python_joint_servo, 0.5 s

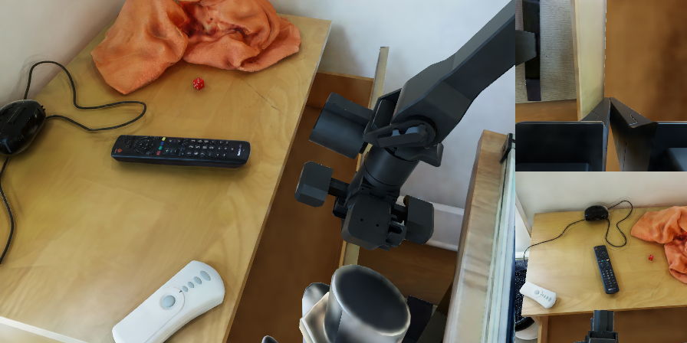R joints 2 101 37 -14 -1 -97, 281 13 -43, 20 3 -98, 97 15 20, 0. Camera 236 430 503, 29 -62 -73, -91 -42 0
arm.servo_j([0.038, 1.770, 0.649, -0.248, -0.021, -1.684])
arm.gripper.move(0.000)

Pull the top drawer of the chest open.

arm.servo_j([0.029, 1.713, 0.585, -0.294, -0.015, -1.696])
